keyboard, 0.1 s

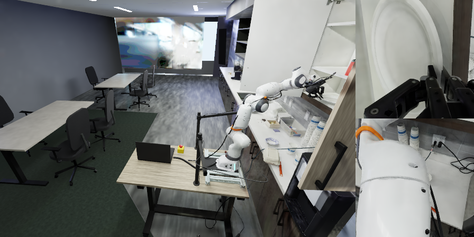R 1240 496 1361, 71 67 -20, -66 74 15, 11. Camera 1191, 0 46 89, 100 0 0

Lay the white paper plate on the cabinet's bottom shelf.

> x8
